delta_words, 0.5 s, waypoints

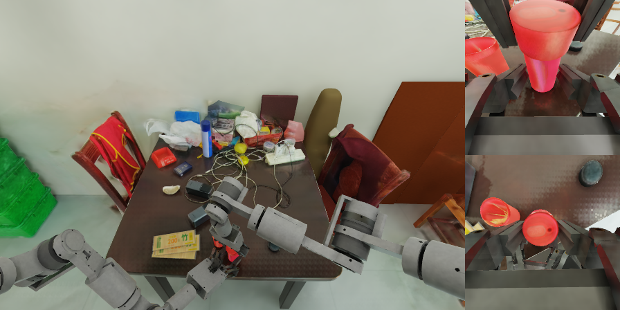R -2 810 367, 12 97 19, 87 -1 -49, 50. L -3 867 368, 57 45 69, 77 0 -64, 47. Base. Camera 900, 0 68 73, 100 0 0

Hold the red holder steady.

R right 2 down 1 away 4 tipnear 2 tipleft 1 close 6 L tipaway 0 close 3 B500500500
